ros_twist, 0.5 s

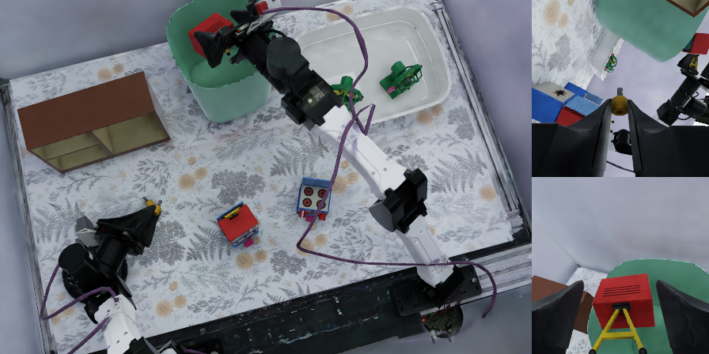R 605 28 369, 90 44 0, 42 -85 -32, 89. L 330 271 155, 76 -58 -29, 45 14 88, 17. Camera 57 88 1387, 22 -6 -97, -27 -96 0

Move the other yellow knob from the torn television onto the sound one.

right_twist: {linear: {x: 0.000, y: -0.001, z: -0.001}, angular: {x: 0.00, y: 0.00, z: 0.00}}
right_gripper: {position: 0.092}
left_twist: {linear: {x: 0.000, y: 0.000, z: 0.000}, angular: {x: 0.00, y: 0.00, z: 0.00}}
left_gripper: {position: 0.000}
